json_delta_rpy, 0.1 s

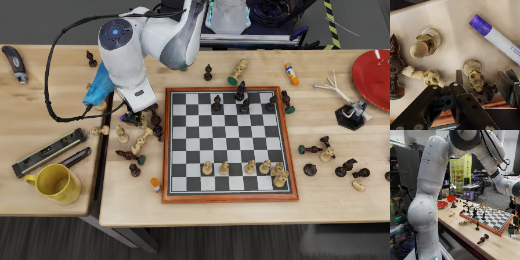R 500 -306 47, 0 -1 -100, -97 26 0, 44. Camera 947 -159 844, -45 1 -89, 2 100 1

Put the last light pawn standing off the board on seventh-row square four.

{"arm": {"rotation": {"roll": -0.2, "pitch": -0.1, "yaw": 0.0}, "grip": 0.05}}
